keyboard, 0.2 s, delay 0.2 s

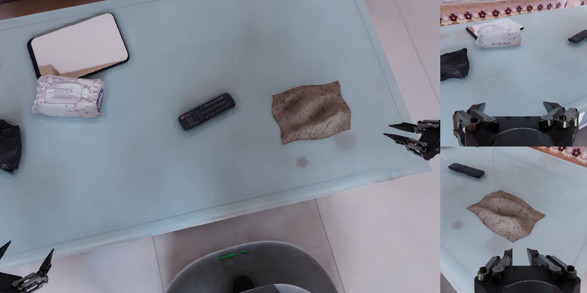R 409 868 298, -57 69 45, 58 -4 81, 24. L -416 870 29, 14 60 79, 98 1 -18, 97. Camera 960, 0 96 29, 100 0 0

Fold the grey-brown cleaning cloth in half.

R> a14 w14 k1 q4 l1 x1
